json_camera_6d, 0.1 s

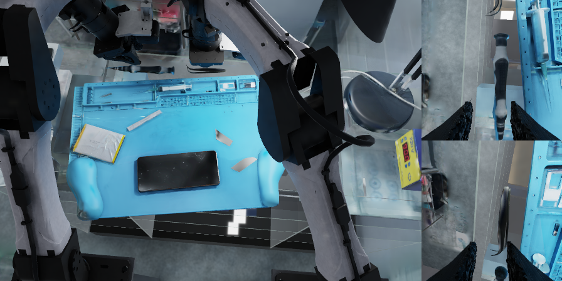R -12 -181 781, -4 19 98, 3 98 -19, 31. L -161 -187 770, 40 33 86, -3 94 -34, 37. Camera 702, 2 -38 -93
{"right": {"position": [-0.012, -0.181, 0.781], "rotation": [0.999, -0.020, 0.048, 0.028, 0.981, -0.193], "gripper": 0.031}, "left": {"position": [-0.161, -0.187, 0.770], "rotation": [0.916, -0.111, -0.385, -0.031, 0.939, -0.343], "gripper": 0.037}}

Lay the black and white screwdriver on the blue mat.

{"right": {"position": [-0.012, -0.171, 0.799], "rotation": [0.999, -0.031, 0.042, 0.040, 0.970, -0.238], "gripper": 0.030}, "left": {"position": [-0.149, -0.175, 0.779], "rotation": [0.916, -0.104, -0.387, -0.037, 0.940, -0.340], "gripper": 0.036}}
